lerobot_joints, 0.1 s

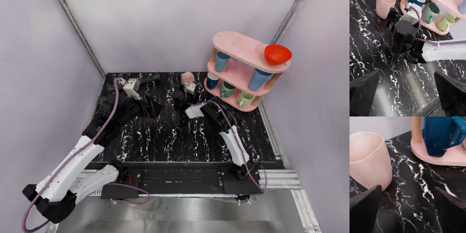R joints 40 136 80 43 72 16, 503 -95 82, 84 -54 -7, -55 -83 -7, 83. L joints -34 50 55 -22 3 -24, 246 115 311, 76 -57 -29, -44 -80 41, 87. Camera -136 21 855, 51 0 -86, -2 -100 -2
{"right_j1.pos": 39.6, "right_j2.pos": 135.9, "right_j3.pos": 79.9, "right_j4.pos": 43.3, "right_j5.pos": 72.2, "right_j6.pos": 15.8, "right_grip.pos": 95, "left_j1.pos": -33.8, "left_j2.pos": 50.0, "left_j3.pos": 55.0, "left_j4.pos": -22.5, "left_j5.pos": 2.6, "left_j6.pos": -24.4, "left_grip.pos": 100}

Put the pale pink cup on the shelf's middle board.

{"right_j1.pos": 42.0, "right_j2.pos": 144.6, "right_j3.pos": 88.2, "right_j4.pos": 47.3, "right_j5.pos": 73.6, "right_j6.pos": 8.4, "right_grip.pos": 100, "left_j1.pos": -33.8, "left_j2.pos": 50.0, "left_j3.pos": 55.0, "left_j4.pos": -22.5, "left_j5.pos": 2.6, "left_j6.pos": -24.4, "left_grip.pos": 100}
